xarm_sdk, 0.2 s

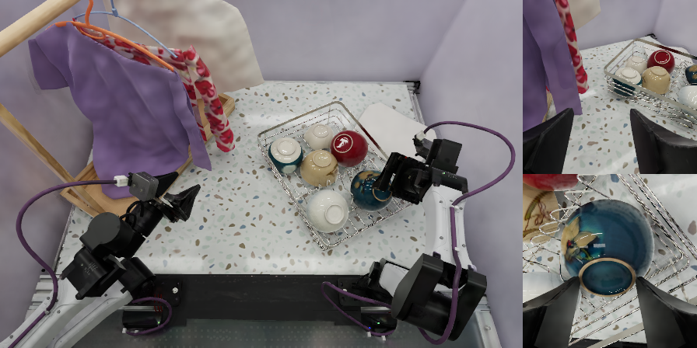R 252 -338 130, 57 14 -81, -23 -92 -32, 62. L 191 171 275, 86 -51 6, -52 -85 9, 61. Camera -164 0 952, 48 0 -87, 0 -100 0
right.set_servo_cartesian([251.6, -338.0, 129.8, -158.3, -29.8, -25.1])
right.set_gripper_position(606)
left.set_servo_cartesian([191.5, 170.7, 274.6, 55.3, -83.6, 93.5])
left.set_gripper_position(595)

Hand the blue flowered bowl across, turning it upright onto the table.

right.set_servo_cartesian([249.7, -338.0, 134.0, -158.3, -29.6, -25.1])
right.set_gripper_position(216)
left.set_servo_cartesian([183.7, 142.8, 281.2, 39.0, -82.8, 101.7])
left.set_gripper_position(592)
